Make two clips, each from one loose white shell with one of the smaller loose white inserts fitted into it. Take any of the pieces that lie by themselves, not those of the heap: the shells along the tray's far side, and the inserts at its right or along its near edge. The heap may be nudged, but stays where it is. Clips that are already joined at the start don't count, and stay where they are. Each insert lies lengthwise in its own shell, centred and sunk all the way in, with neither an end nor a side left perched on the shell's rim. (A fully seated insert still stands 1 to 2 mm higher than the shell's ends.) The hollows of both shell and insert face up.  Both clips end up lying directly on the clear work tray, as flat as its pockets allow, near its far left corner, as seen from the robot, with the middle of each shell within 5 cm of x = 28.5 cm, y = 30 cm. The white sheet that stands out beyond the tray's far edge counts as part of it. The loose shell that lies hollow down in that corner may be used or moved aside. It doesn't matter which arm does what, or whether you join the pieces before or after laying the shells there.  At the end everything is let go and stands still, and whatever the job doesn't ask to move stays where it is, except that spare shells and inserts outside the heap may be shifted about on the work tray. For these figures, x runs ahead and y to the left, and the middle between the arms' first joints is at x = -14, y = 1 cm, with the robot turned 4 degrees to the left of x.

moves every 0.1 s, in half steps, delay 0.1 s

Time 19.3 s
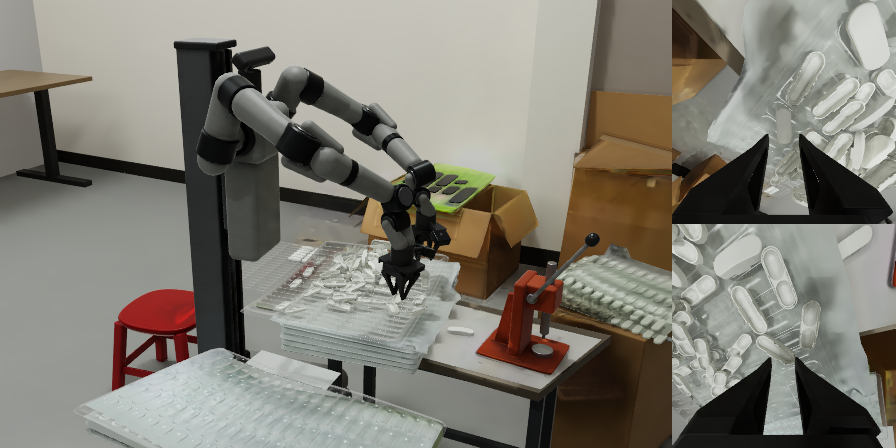C521 R537698644496600508568508427029e479595623 L562698703500600499405500469038e522609760

R457484482492502503500 L486490450496524501500
R459484481492502501500 L494490453496524499500
R446482481492500501500 L492494454496532501500
R455488489495498504500 L491494463499524503500
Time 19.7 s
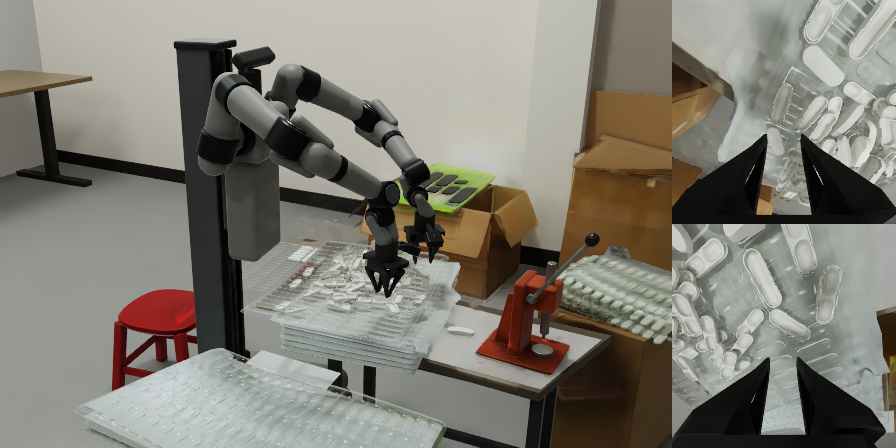C521 R526695643494600504568507427032e473591619 L560697693499600497401498489040e523605754

R458488479492500503506e473492480 L492490456496526501500
R446486479490500502506e466488476 L492496454498532501500
R457488486494500502500 L491500469499524503500
R454492485493500505500 L490496461497526503500
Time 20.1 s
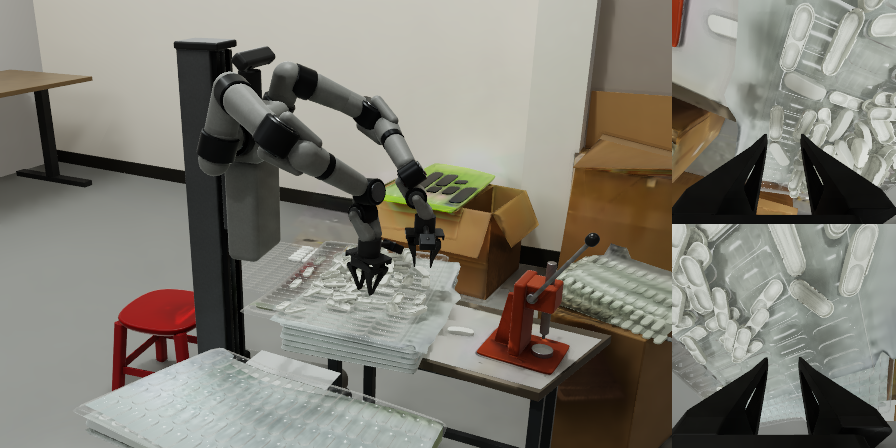C521 R516694641492600501569506427037e468589615 L558695684498600494400498507040e524602749

R441490485491500503500 L491498458498532501500
R455492489492500503500 L493500470500522500500
R456494484494500502505 L488498462499526503505
R444492482492500503505 L489500459499534503505
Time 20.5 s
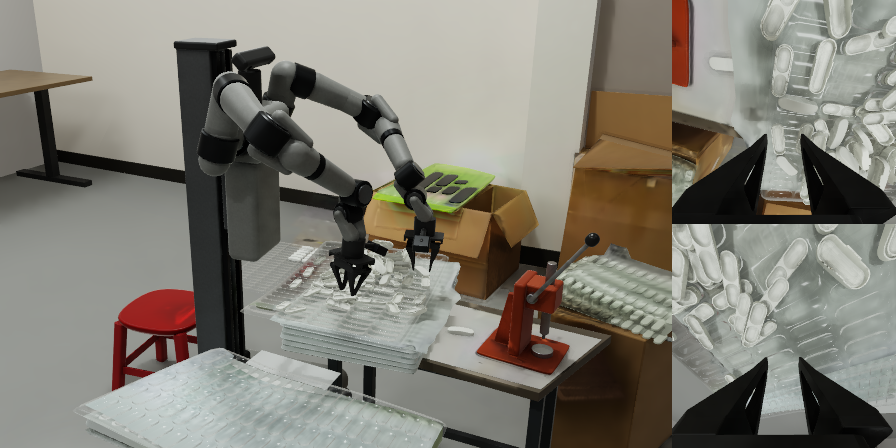C521 R507693640490600497569505428039e463587613 L557695677496600493403498524042e524601745

R453494487494500502500 L492500473501524502500
R457494486492500503500 L490500465499524503500
R445494484492498501500 L491504458499532503500
R454496489495500504500 L491504469501524502500
